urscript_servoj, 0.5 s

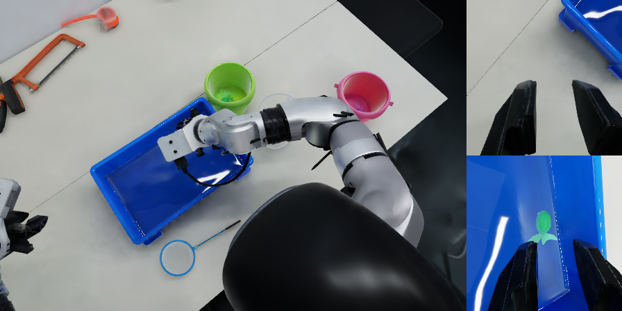R joints -68 -37 62 1 19 55 18, 367 -51 76, 54 25 -80, 84 -21 50, 30. L joints -87 69 -63 34 -28 38 -71, 368 247 189, 31 -32 -89, -78 -62 -5, 31. Camera 96 39 726, 24 -21 -95, -66 -75 0
servoj([-1.1799, -0.6519, 1.0878, 0.0141, 0.3307, 0.9677, 0.3105]) # right
rq_move(157) # right
servoj([-1.5227, 1.1968, -1.0912, 0.5949, -0.4883, 0.6680, -1.2446]) # left
rq_move(157) # left

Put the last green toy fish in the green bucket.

servoj([-1.1197, -0.7014, 1.1554, 0.0438, 0.2169, 0.7184, 0.2743]) # right
rq_move(156) # right
